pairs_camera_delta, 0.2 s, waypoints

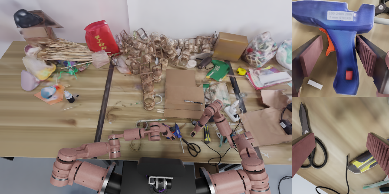R 365 263 1246, 0 55 84, 72 -58 38, 69. L 209 277 1263, 49 34 80, 30 80 -52, 47. Camera 1267, -1 -55 -84

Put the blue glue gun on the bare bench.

R: position x=-1 y=-2 z=+0 rotation rx=+0.1 ry=+0.0 rz=+0.3 grip=+1 | L: position x=-38 y=-13 z=+0 rotation rx=+0.0 ry=+0.2 rz=+0.4 grip=-44
